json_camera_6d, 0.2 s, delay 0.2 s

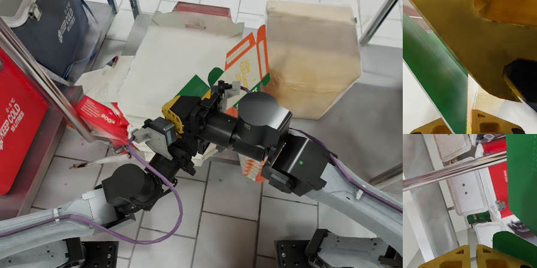R -59 -46 520, -88 -36 30, -1 66 75, 0. L -18 -17 589, 55 -79 28, 77 35 -53, 2. Camera 875, 0 -43 -90
{"right": {"position": [-0.059, -0.046, 0.520], "rotation": [0.466, -0.664, 0.585, -0.009, 0.657, 0.754], "gripper": 0.000}, "left": {"position": [-0.018, -0.017, 0.589], "rotation": [-0.327, -0.505, -0.799, 0.771, 0.347, -0.535], "gripper": 0.002}}

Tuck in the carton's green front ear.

{"right": {"position": [-0.059, -0.048, 0.518], "rotation": [0.468, -0.663, 0.584, -0.017, 0.654, 0.756], "gripper": 0.000}, "left": {"position": [-0.018, -0.017, 0.589], "rotation": [-0.327, -0.505, -0.799, 0.771, 0.347, -0.535], "gripper": 0.000}}
